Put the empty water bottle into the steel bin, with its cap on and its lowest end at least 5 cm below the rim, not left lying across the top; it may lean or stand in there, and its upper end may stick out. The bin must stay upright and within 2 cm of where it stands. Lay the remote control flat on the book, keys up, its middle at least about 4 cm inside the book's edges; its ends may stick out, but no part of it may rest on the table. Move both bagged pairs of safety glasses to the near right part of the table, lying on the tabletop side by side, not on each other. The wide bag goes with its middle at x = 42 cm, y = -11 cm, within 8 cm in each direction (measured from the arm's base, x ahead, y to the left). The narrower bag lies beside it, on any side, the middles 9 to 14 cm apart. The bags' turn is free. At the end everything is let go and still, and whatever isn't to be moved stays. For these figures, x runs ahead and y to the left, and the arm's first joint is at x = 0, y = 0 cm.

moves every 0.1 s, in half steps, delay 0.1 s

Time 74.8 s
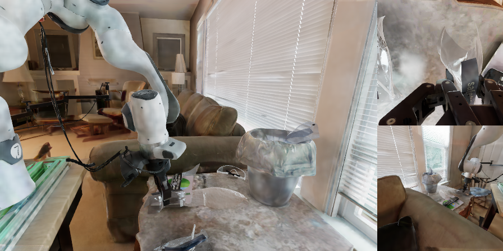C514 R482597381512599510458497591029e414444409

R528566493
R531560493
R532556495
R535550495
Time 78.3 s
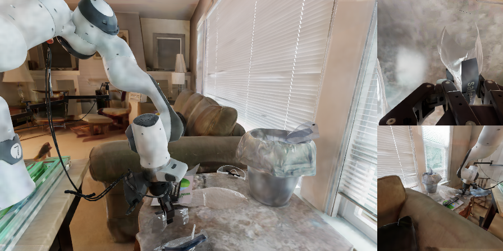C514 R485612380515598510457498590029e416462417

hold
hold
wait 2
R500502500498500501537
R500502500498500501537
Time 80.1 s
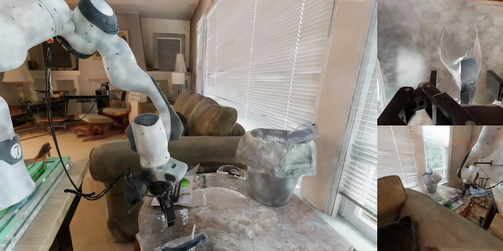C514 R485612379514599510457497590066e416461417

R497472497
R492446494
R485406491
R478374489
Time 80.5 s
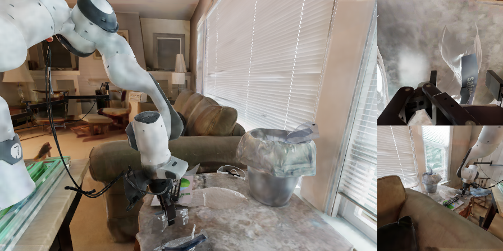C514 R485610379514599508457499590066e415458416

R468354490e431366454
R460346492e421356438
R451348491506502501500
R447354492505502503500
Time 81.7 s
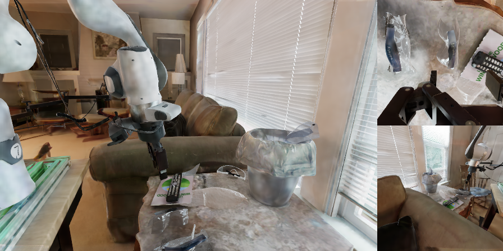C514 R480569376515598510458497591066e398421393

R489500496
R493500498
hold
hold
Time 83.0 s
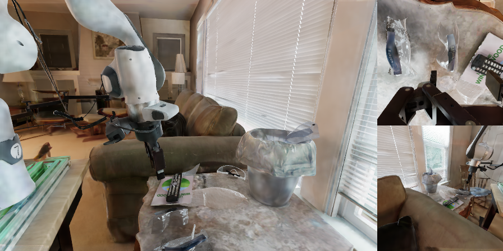C514 R479569376515598509458498591066e397421393

hold
hold
hold
hold
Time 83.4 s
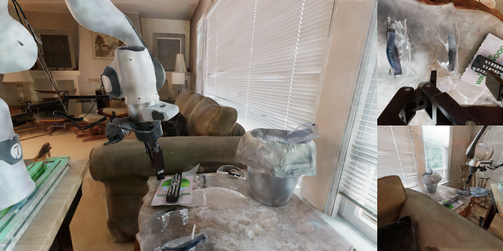C514 R479569375515599509458498591066e397421394

hold
hold
hold
hold
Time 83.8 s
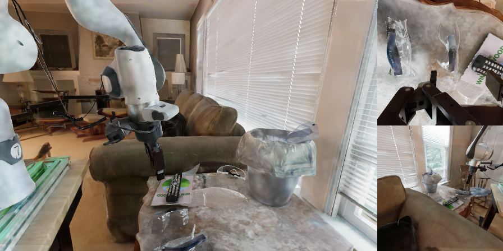C514 R479569375515599509458498591066e397421394

done
